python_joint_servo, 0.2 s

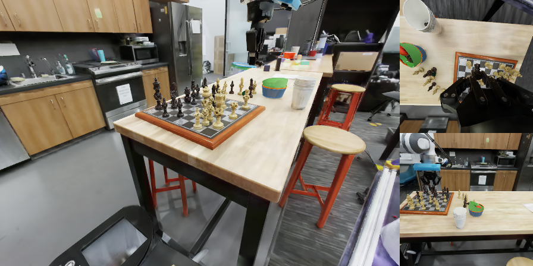R joints 15 -8 -29 -121 -3 114 -29, 497 -137 200, -3 2 -100, -27 96 3, 26. Camera 156 423 273, 65 -58 -49, -68 -74 -2
arm.servo_j([0.257, -0.139, -0.512, -2.112, -0.049, 1.993, -0.507])
arm.gripper.move(0.026)

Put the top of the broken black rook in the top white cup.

arm.servo_j([0.212, -0.217, -0.555, -2.209, -0.097, 2.072, -0.603])
arm.gripper.move(0.000)
